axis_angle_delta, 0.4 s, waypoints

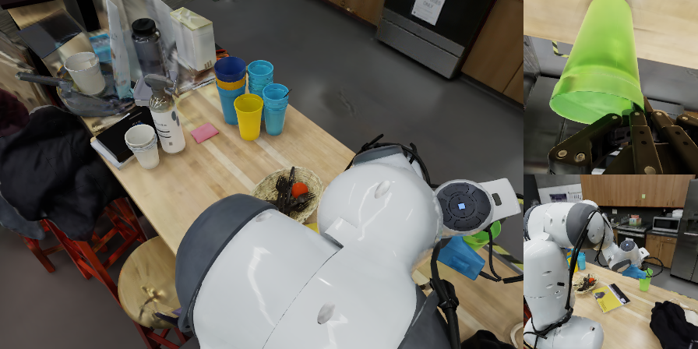R 612 -8 142, 65 3 -76, -13 99 -7, 5. Camera -2 -39 821, 43 46 -78, 73 -68 0

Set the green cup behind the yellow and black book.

position: -0.1 0.0 0.1; rotation: 0.77 0.55 0.33 0.3; gripper: 0.2
